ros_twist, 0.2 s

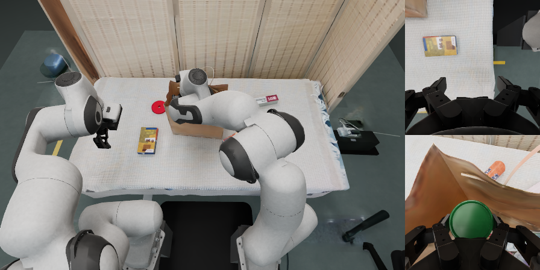R 602 129 200, 37 25 -90, 36 -93 -11, 64. L 306 378 319, 2 -1 -100, -100 -2 -2, 85. Camera -122 -13 1114, 50 3 -86, 8 -100 0

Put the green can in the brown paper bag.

right_twist: {linear: {x: 0.002, y: -0.001, z: 0.001}, angular: {x: -0.01, y: 0.00, z: -0.01}}
right_gripper: {position: 0.024}
left_twist: {linear: {x: 0.000, y: 0.000, z: 0.000}, angular: {x: 0.00, y: 0.00, z: 0.00}}
left_gripper: {position: 0.085}
